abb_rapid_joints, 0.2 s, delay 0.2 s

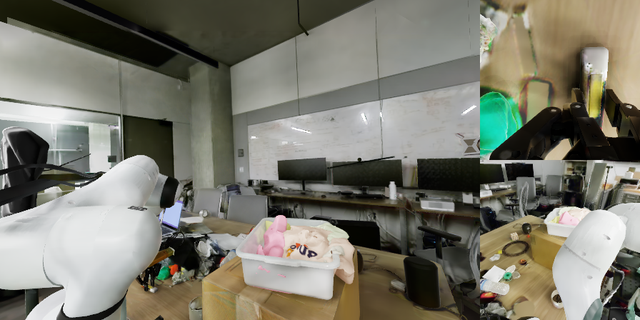R joints 40 67 16 -78 -25 143 -29, 420 564 15, 0 0 -100, -100 -9 0, 25. Camera -99 -391 602, 81 58 1, 58 -81 -5
MoveAbsJ [39.7,67.3,16.0,-78.1,-25.5,142.7,-28.5], vmax, fine, tool0;
g_MoveTo 24.5;

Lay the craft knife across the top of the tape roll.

MoveAbsJ [38.6,63.9,16.8,-81.4,-25.2,141.9,-28.8], vmax, fine, tool0;
g_MoveTo 0.1;
